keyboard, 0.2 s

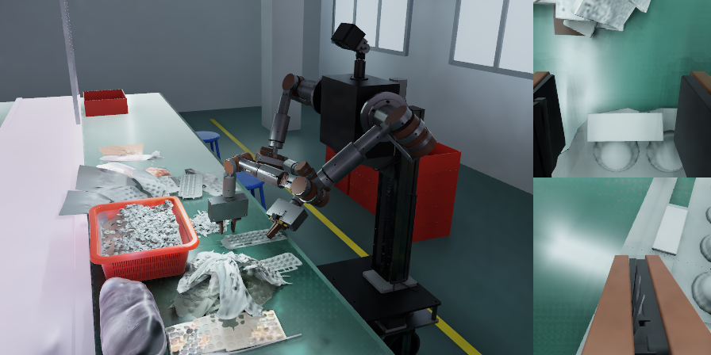R 14 851 1699, -62 56 -55, -66 0 75, 0. L -153 846 1734, -8 97 21, 92 0 38, 38. Camera 876, 0 34 94, 100 0 0

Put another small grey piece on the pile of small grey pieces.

L> d1 f2
